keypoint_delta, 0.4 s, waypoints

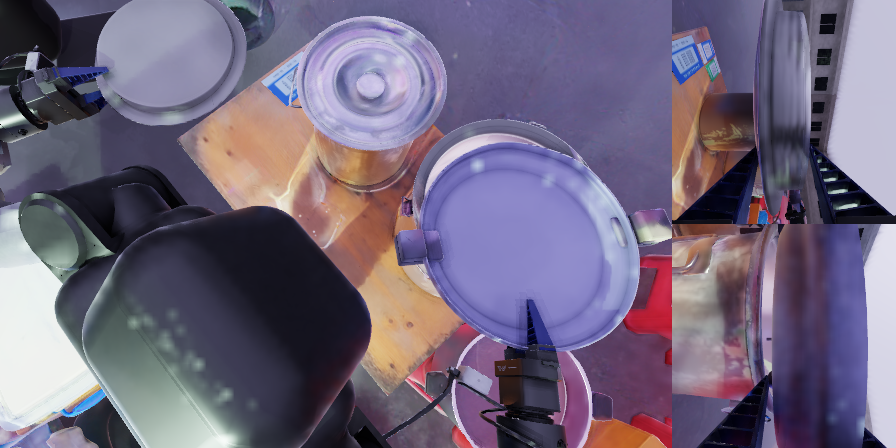R 304 587 -5, 7 19 98, 2 -98 19, 38. L -447 615 437, 88 3 47, 2 -100 2, 51. Camera 958, 0 97 22, 100 0 0

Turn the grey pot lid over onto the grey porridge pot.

R501474498501435512500508494 L500500500499543499501458501
